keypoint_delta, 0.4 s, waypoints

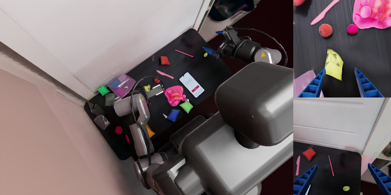R 314 1052 455, -64 57 51, 63 2 77, 101. L -6 1185 217, 23 90 36, 46 22 -86, 55. Camera 1243, 0 99 16, 100 0 0

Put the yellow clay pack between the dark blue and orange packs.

L478503522502500501531482517
